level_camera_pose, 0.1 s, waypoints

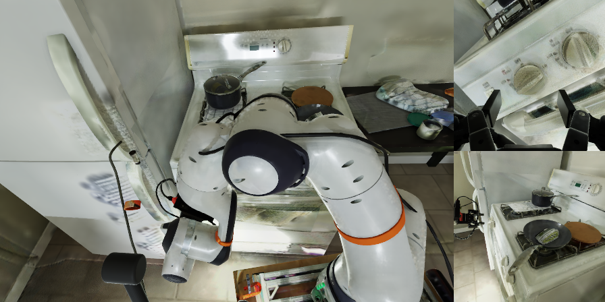R -178 748 520, 8 20 98, 85 50 -17, 68. Camera 700, -7 72 69, 100 9 0
R455687380508520598585550483068

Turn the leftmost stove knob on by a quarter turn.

R455687379509520598585549482068
